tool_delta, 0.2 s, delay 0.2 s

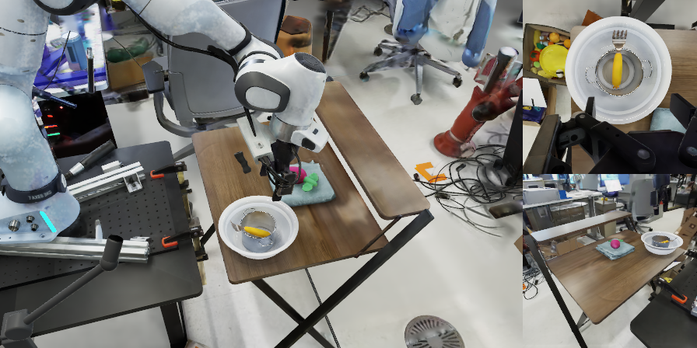R 22 785 789, -23 97 -5, -32 -2 95, 86. Camera 984, 0 68 73, 100 0 0

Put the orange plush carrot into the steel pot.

R509501500503501499501
